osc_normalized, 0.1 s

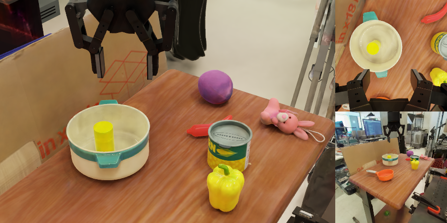R 603 -46 177, 0 0 -100, -85 -53 0, 57. Camera 221 381 494, 49 -67 -56, -81 -59 0

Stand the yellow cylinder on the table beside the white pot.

[0.043, -0.007, -0.052, -0.001, -0.003, -0.011, -0.22]
